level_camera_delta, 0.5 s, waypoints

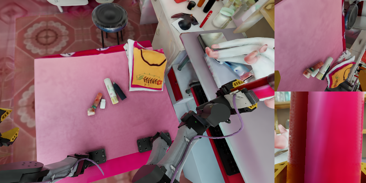R 458 399 148, 87 -28 40, 42 1 -91, 66. L -449 572 49, 22 65 73, 10 -76 65, 93. Camera 776, 10 94 32, 99 -11 0

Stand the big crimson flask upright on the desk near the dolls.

R516500508510493481459 L500500500500500500500
